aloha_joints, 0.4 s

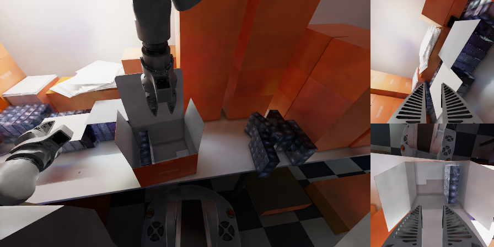R joints 50 -8 -113 -93 8 25 64, 312 108 327, 20 6 -98, -26 97 0, 50. L joints 133 40 -29 -154 16 54 4, 270 503 284, 85 41 -34, -14 -44 -88, 36. Base. Head 0 44. Camera -116 25 682, 71 0 -70, 0 -100 -1
[2.329, 0.705, -0.502, -2.681, 0.279, 0.935, 0.070, 0.30, 0.877, -0.135, -1.978, -1.616, 0.137, 0.430, 1.114, 0.42, 0.000, 0.000, 0.000, 0.000, 0.772]

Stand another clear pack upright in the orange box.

[2.329, 0.705, -0.502, -2.681, 0.279, 0.935, 0.070, 0.30, 0.949, -0.271, -2.067, -1.704, 0.107, 0.503, 1.041, 0.41, 0.000, 0.000, 0.000, 0.000, 0.772]
